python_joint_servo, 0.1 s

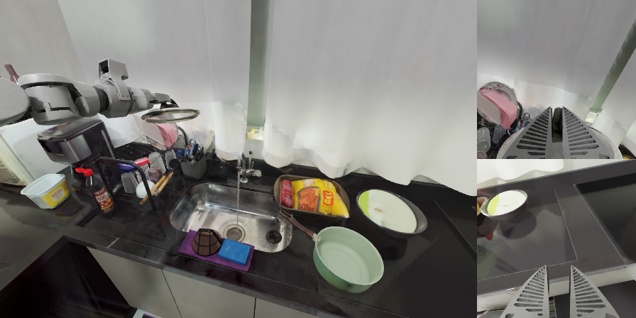R joints -131 -19 68 -108 60 -31 27, 115 -711 334, 63 -23 -74, -45 -89 -10, 41. L joints 0 83 38 -114 -111 24 19, 742 263 706, 91 -31 -27, -24 -93 27, 16. Base. Camera 60 25 894, 84 -2 -54, -3 -100 -1
right.servo_j([-2.279, -0.334, 1.181, -1.880, 1.054, -0.543, 0.478])
right.gripper.move(0.041)
left.servo_j([0.008, 1.441, 0.658, -1.990, -1.939, 0.414, 0.332])
left.gripper.move(0.016)
base.move(0.000, 0.000, 0.000)

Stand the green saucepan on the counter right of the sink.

right.gripper.move(0.042)
left.gripper.move(0.000)
base.move(-0.006, -0.008, -0.020)
